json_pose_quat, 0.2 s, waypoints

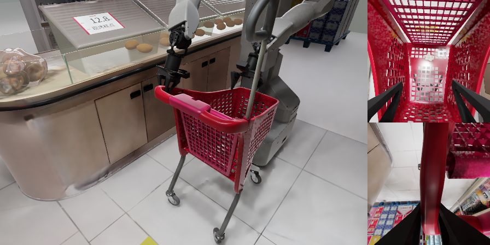R 731 -48 706, 45 -1 -90, 2 100 0, 25. L 438 139 666, 54 0 -84, 0 -100 0, 89. Base. Camera 1290 552 1116, -62 -55 -56, -66 75 0
{"right": {"position": [0.731, -0.048, 0.706], "rotation": [0.229, 0.008, 0.973, -0.004], "gripper": 0.025}, "left": {"position": [0.438, 0.139, 0.666], "rotation": [0.002, 0.960, -0.001, 0.280], "gripper": 0.089}, "base": [0.000, 0.000, 0.000]}

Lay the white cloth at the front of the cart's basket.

{"right": {"position": [0.735, -0.041, 0.708], "rotation": [0.234, -0.004, 0.972, 0.002], "gripper": 0.000}, "left": {"position": [0.437, 0.141, 0.665], "rotation": [-0.001, 0.960, 0.001, 0.280]}}
